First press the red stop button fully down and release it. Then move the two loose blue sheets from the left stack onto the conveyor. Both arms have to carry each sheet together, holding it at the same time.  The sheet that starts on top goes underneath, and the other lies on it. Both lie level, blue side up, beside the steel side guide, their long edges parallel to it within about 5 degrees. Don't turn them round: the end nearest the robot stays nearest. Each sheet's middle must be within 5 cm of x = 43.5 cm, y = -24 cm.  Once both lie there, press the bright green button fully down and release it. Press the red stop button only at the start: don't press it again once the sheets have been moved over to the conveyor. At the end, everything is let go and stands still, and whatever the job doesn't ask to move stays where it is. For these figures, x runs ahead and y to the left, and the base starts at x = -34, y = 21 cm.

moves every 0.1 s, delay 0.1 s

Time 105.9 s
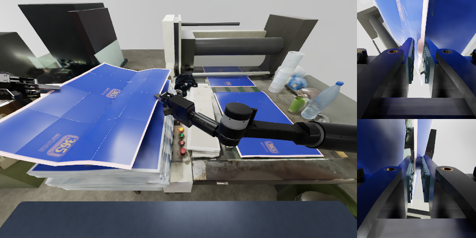C545 R476582369434512574484401502009 L366574374568542560444583505009 E500545

R497500500 L502500500
R497500500 L502500500
R497500500 L503500500
R497500500 L503500499
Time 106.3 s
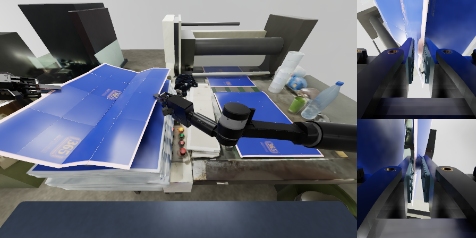C545 R474582370434512574484401502009 L367574374568542560444583505009 E500545

hold
R498501500 L501500500
R498500500 L502500500
R497500500 L503500500
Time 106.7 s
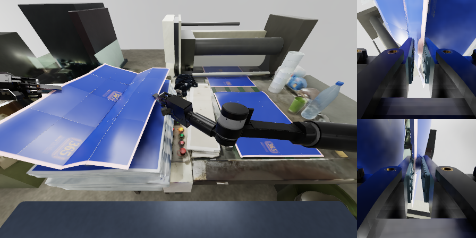C545 R474582370434512574483401502009 L368574373568542560444583505009 E500545

R497500500 L503500500
hold
hold
hold
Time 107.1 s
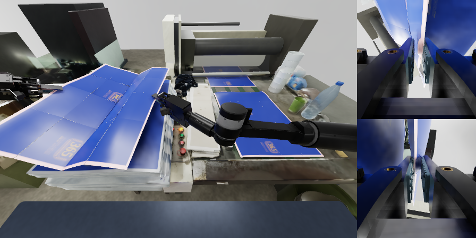C545 R473582370434512574483401502009 L369574373568542560444583505009 E500545

hold
B500495500
B500490501
B499485501
B499482501
B499481501
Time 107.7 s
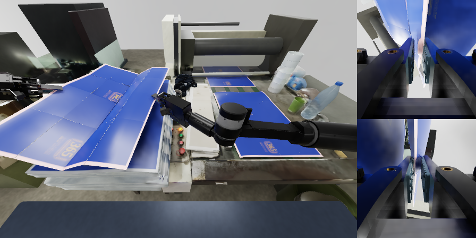C544 R473580366433512574484401502009 L369572370568542560444583505009 E500545

B498481501
B498481501
B498481502
B498481501
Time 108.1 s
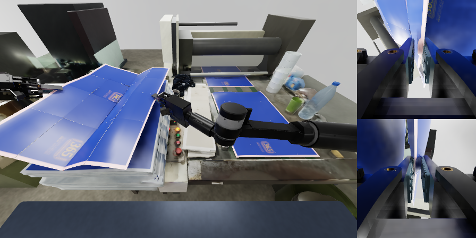C544 R473577368433512573484401502009 L368569371567542561444583504009 E500545

B498481501
B498481502
B498481502
B498482501
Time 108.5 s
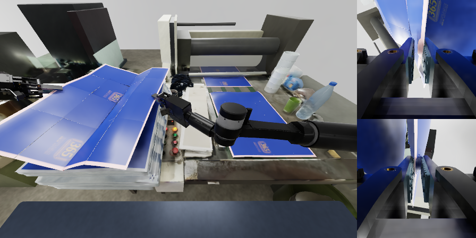C544 R471581367433512574484401502009 L367573371568542560444583505009 E500545

B498482501
B498482501
B498481502
B498481502
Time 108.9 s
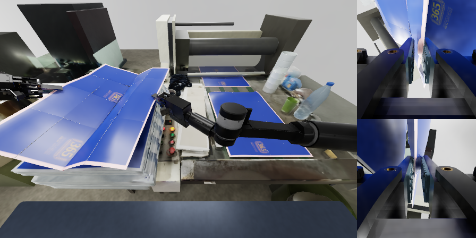C545 R474580369433512574484401502009 L370572373568542560444583505009 E500545

B498481501
B498481501
B498481501
B498481501
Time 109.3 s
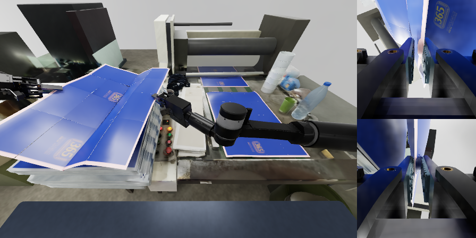C545 R474580365433512573484401502009 L369572368567542561444583504009 E500545

B498481502
B498481502
B498481501
B498481501
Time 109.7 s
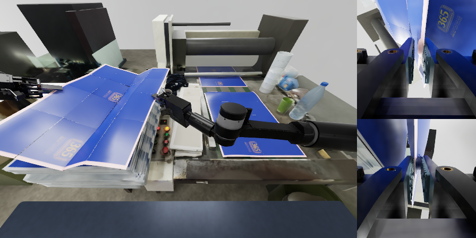C544 R475580373434512574484401502009 L371572378569542559444583505009 E500545

B498481501
B498481501
B498481502
B498481502
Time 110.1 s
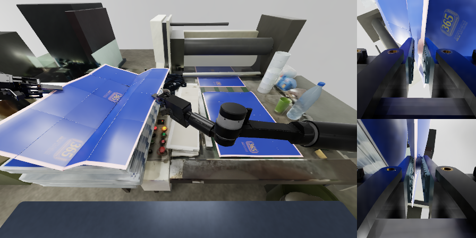C545 R473581367433512573484401502009 L368573370567542561444583504009 E500545

B498481501
B498481501
B498481501
B498482501
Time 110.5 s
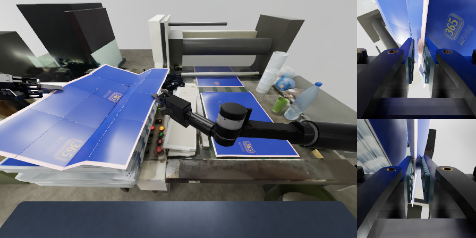C545 R470584365433512573484401502009 L366576369568542560444583505009 E500545

B498482502
B498482502
B498481502
B498481502
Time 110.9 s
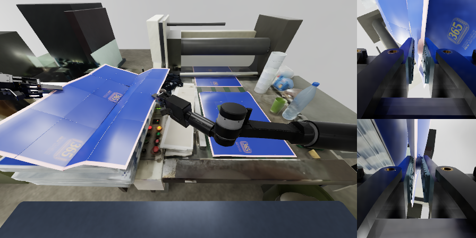C544 R473578368433512574484401502009 L368570371568542560444583505009 E500545

B498481501
B498481501
B498481501
B498481501
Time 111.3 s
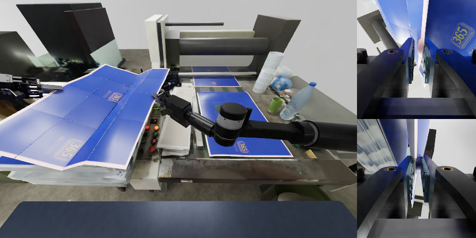C544 R471580370433512573484401502009 L367572373567542561444583504009 E500545

B498481501
B498481501
B498481501
B498481502
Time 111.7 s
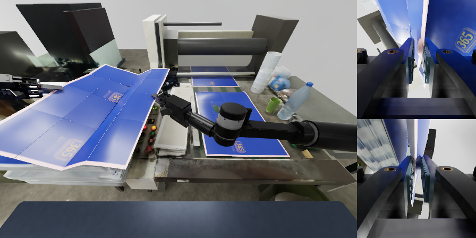C545 R471582365433512574484401502009 L366574369568542560444583505009 E500545

B498481502
B498481502
B498481501
B498481501
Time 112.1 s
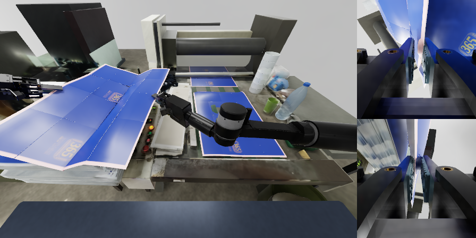C545 R477581368433512573484401502009 L373573371568542560444583505009 E500545

B498481501
B498481502
B498482501
B498482501
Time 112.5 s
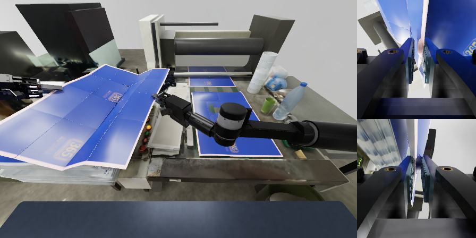C545 R474579362433512573484401502009 L370571365568542560444583505009 E500545

B498482501
B498481502
B498481502
B498481502
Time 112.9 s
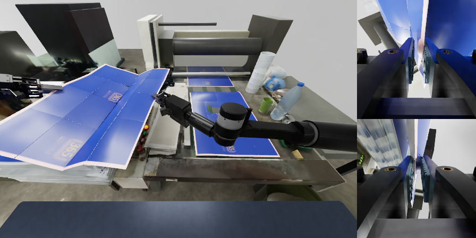C545 R473578366433512574484401502009 L369571370568542560444583505009 E500545

B498481501
B498481501
B498481501
B498481501
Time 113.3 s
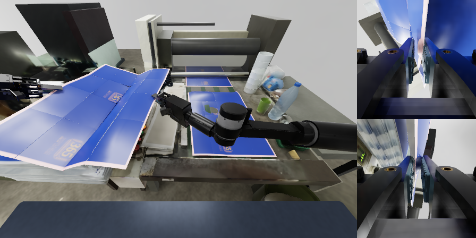C545 R473579368433512574484401502009 L369571372568542560444583505009 E500545

B498481501
B498481502
B498481502
B498481501
